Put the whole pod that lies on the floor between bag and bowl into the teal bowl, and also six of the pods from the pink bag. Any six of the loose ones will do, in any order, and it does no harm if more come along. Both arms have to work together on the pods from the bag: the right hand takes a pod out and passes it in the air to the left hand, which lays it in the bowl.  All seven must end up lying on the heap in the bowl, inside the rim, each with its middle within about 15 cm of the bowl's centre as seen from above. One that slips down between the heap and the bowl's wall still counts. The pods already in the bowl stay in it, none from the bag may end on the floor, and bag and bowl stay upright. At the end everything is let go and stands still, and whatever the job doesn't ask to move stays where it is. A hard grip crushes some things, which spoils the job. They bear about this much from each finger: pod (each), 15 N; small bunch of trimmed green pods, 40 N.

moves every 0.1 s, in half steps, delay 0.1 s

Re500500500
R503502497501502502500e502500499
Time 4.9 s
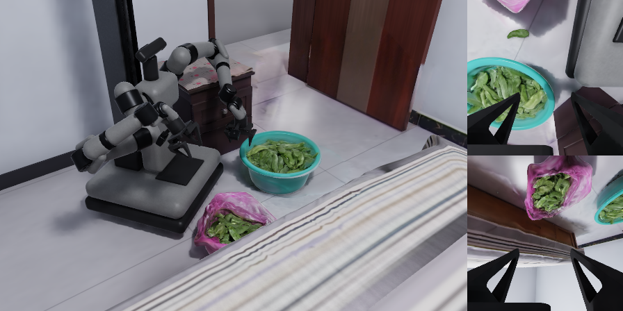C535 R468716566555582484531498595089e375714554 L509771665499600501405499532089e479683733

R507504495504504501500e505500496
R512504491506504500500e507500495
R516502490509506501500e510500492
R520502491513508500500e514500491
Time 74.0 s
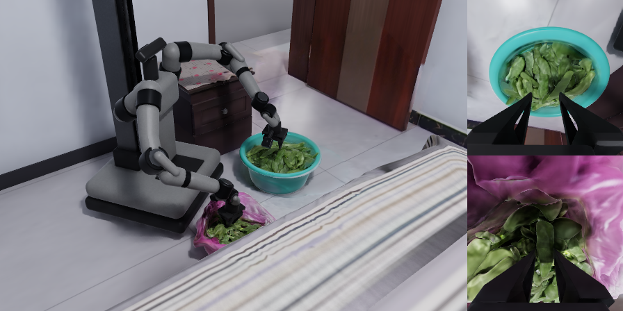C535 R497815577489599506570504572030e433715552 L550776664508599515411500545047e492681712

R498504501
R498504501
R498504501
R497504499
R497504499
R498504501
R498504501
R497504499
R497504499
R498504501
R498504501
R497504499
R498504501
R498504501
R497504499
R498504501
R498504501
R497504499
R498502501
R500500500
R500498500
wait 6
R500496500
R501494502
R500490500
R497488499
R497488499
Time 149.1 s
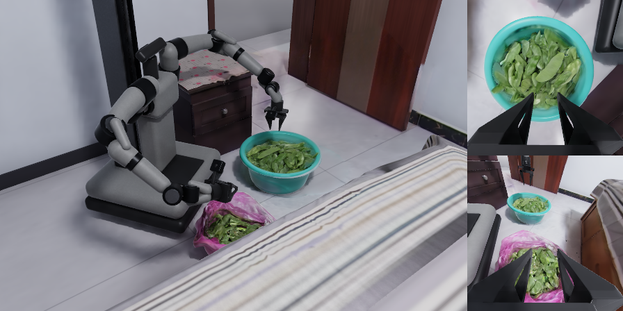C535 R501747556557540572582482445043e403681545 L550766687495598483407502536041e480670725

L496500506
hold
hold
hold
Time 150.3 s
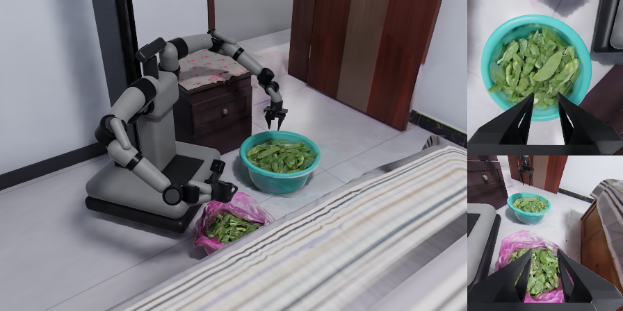C535 R501747556557540572582482445043e403681545 L550766687494598483406501535041e480670725

hold
hold
hold
hold
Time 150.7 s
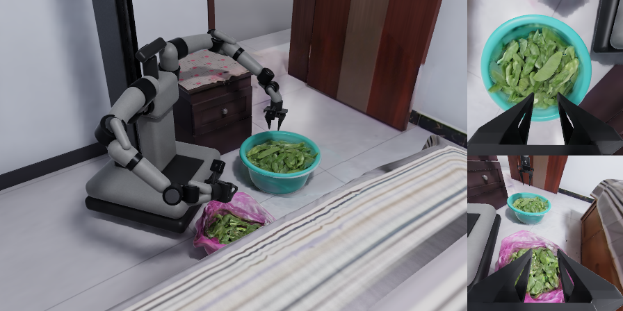C535 R501747556557540572582482445043e403681545 L550766687494598483406501535041e480670725

done
